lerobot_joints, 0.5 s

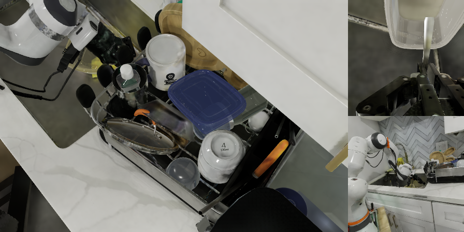R joints 43 36 -13 -109 -76 148 127, 630 277 -98, 63 -33 -70, 46 89 -1, 11. Camera 692 -313 780, 3 46 -89, 100 -7 0
{"j1.pos": 42.8, "j2.pos": 36.1, "j3.pos": -13.3, "j4.pos": -109.0, "j5.pos": -76.2, "j6.pos": 148.2, "j7.pos": 126.8, "grip.pos": 12}

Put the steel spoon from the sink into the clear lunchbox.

{"j1.pos": 38.1, "j2.pos": 43.4, "j3.pos": -11.1, "j4.pos": -104.8, "j5.pos": -72.0, "j6.pos": 154.5, "j7.pos": 123.3, "grip.pos": 0}
